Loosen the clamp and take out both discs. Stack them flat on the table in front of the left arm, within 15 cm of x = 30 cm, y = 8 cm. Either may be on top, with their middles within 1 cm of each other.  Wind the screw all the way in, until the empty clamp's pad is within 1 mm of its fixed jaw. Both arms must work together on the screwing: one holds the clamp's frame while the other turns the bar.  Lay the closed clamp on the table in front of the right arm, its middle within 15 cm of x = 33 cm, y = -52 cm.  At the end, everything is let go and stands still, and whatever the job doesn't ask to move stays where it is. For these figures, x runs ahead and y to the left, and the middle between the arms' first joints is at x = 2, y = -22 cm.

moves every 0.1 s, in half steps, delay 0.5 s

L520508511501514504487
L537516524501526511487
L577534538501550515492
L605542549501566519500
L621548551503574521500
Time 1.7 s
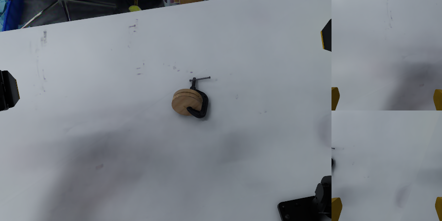C563 R588624353490589545598501519093 L415625319491588546598500519093

L623548551503576521500
L621550553503576521500
L622556555501578521500
L622564555499578520500
L625566552499580520500
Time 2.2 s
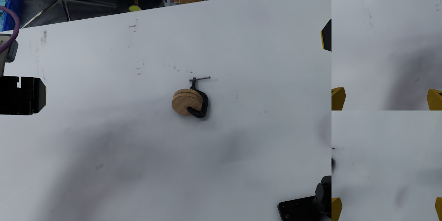C563 R588624353490589545598501519093 L435635325504590543598505481080

L624566549497580520500
L626564548497582520500
L626558548498582518500
L626550548501584515500
L625548543497584514500
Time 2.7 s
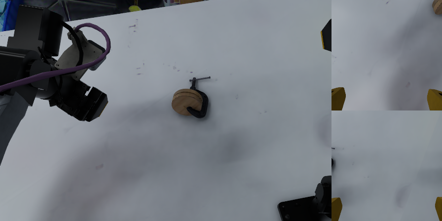C563 R588624353490589545598501519093 L461648332515593533574511434080

L625552537493586513500
L626556531488584514500
L621562518482584516500
L603550515485566513500
L585540515490548508500
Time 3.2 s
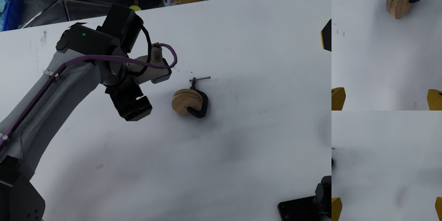C563 R588624353490589545598501519093 L483662340516597520535513407080

L542522496488528505500
L513510483489516503500
L494506474486510505500
L494506474487506503500
L496504476489504503500
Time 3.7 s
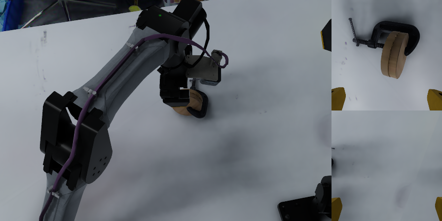C563 R588624353490589545598501519093 L511673353517598512489514402080

L497504481489504501500
L498504483491504502500
L500504490494502500500
L500506494
L501506496
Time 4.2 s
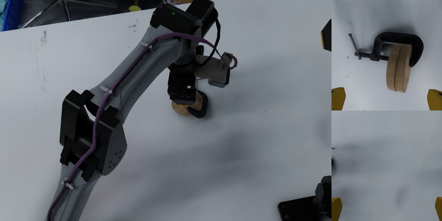C563 R588624353490589545598501519093 L511673353516598509485512402080

L500504498
hold
hold
hold
L505510503
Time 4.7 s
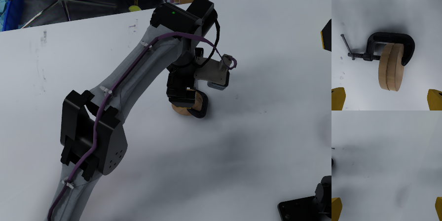C563 R588624353490589545598501519093 L511674351516599506483508402080

L507518504504502501500
L508534502500502502500
L504548499497502505500
L504552501496502507500
L500556502494500507500
L500558502494500509500
L498556501494500509500
L497548503496500507500
L499536504
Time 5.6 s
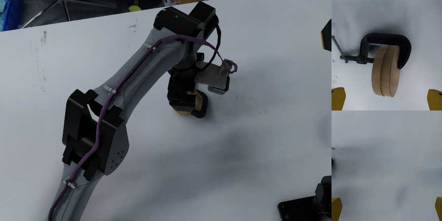C563 R588624353490589545598501519093 L511678349514599503482505402080

L499522506
L499516506
L499512506501500502460
L499510506501500502460
L499510506501500502460
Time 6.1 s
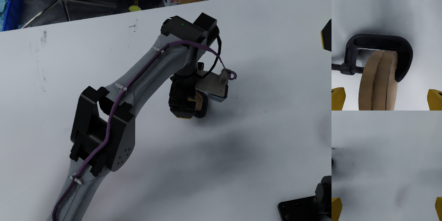C563 R588624353490589545598501519093 L511686349510599497482499402080

L499506506503500503460
L497504503501500502467
L498502508504500501478
L498502508504500501478
L498502508504500501478
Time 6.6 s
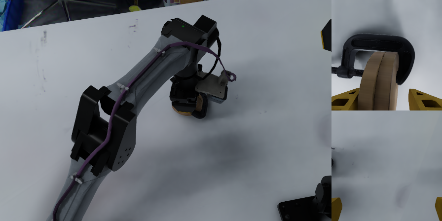C563 R588624353490589545598501519093 L511688348510599496482498402028

L500502508
L500502508
L498502508
L500502506
L500502506
L500502506
L500502506
L500502506
L501502504
L501502504
L501502504
L501502504
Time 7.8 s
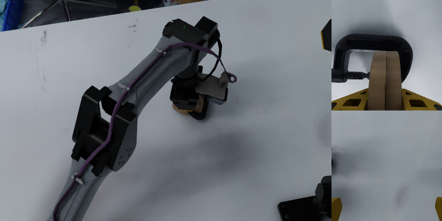C563 R588624353490589545598501519093 L511688348509600496482498402023

L501502504
L503502505
R470504503507500514460 L502492509508504492490
R441508506511498530460 L502482515516506483490
R396522497517494547475 L492466508522510477490
R359520488522490561495 L481448503524512471490
R340518479524488568500 L467434498525514467490
R337512482525490572500 L456418495528514464490
R338510487527490575500 L440410483531516458490
R340506489526490577500 L437402470535522451490
R338496489528490579500 L442394461539526442490
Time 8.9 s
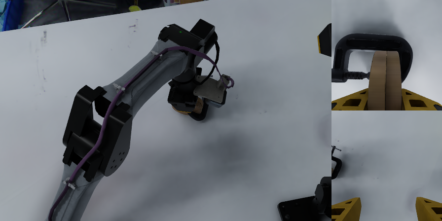C563 R577632351477586545596515521051 L510688347515599503477506403023

R337484491529488583500 L446392460542530438490
R337470486532488586500 L447396458543532436490
R339458485533486591500 L446404452543534436490
R343444478536486595500 L445412449540532438490
R351434478535488599500 L444414445540532440490
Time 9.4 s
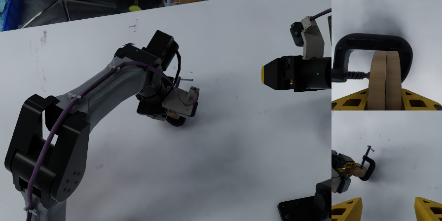C563 R545648342440566546580550534050 L490685340530594514472523407023

R354456472530490594500 L454420460535522449490
R355478460524486593500 L465430469529514458490
R370526458512486567500 L497434481521514466490
R384568453503486544500 L518438484515514471490
R420540464504492534500 L532440487513514472490
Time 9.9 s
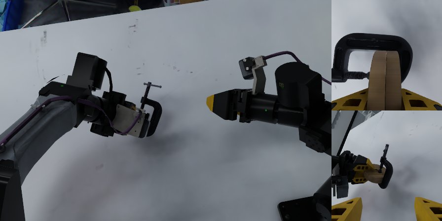C563 R519657334416537539553571546050 L472681331551582524473542414023

R461486484508500533500 L532442487511512474490
R486410513517508539500 L530442487510510476490
R491412518516508535500 L528444488510508476490
R497438514511506523500 L526448488508508477490
R497450512508506518500 L521462489503506480490
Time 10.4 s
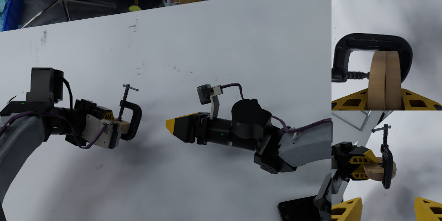C563 R497680324408528526537580547050 L464679329558576530475551418023

R500462510505506514500 L517478490498506485490
R500472506504504509500 L513490491497504489490
R499484504 L508492494498502493490
R500494502 L504494499
hold
